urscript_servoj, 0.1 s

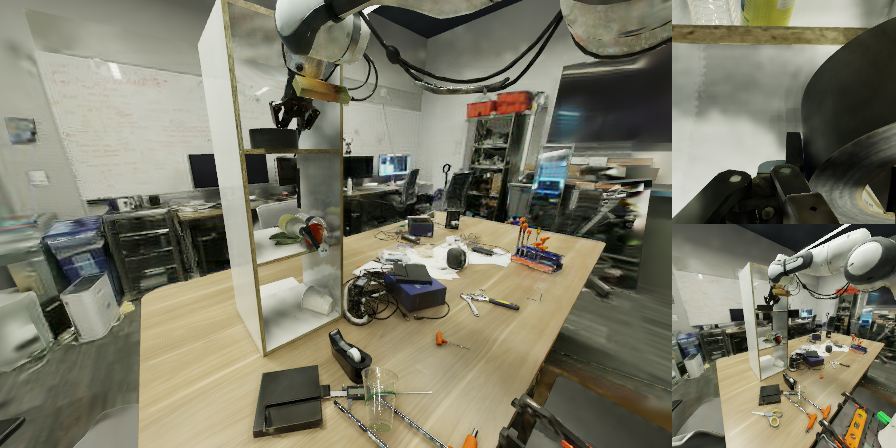R joints -2 26 9 -66 -6 125 5, 819 61 645, 54 1 -84, -2 100 0, 31. Camera 162 370 601, 78 -55 -28, -58 -82 -1
servoj([-0.0274, 0.4619, 0.1538, -1.1467, -0.1045, 2.1864, 0.0936])
rq_move(156)

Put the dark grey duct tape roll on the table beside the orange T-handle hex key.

servoj([-0.0280, 0.4651, 0.1506, -1.1557, -0.1055, 2.2228, 0.1022])
rq_move(255)
